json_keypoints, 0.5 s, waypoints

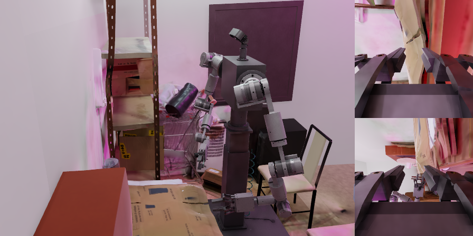R 194 68 121, 33 94 -4, -5 -2 -100, 40. L 169 407 56, 98 -16 -15, -15 4 -99, 35. Camera 514 1774 1060, -10 -93 -34, -99 11 0
{"right": {"points": [154.2, -45.2, 126.0, 196.1, 68.4, 151.4, 192.8, 67.0, 91.0]}, "left": {"points": [52.2, 425.2, 74.2, 165.3, 407.5, 29.0, 173.4, 405.5, 83.2]}}

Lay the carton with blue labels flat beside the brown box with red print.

{"right": {"points": [154.3, -45.3, 125.9, 196.2, 68.4, 151.9, 192.8, 67.0, 90.3]}, "left": {"points": [65.5, 424.6, 74.2, 179.4, 405.9, 35.1, 185.7, 404.3, 77.2]}}
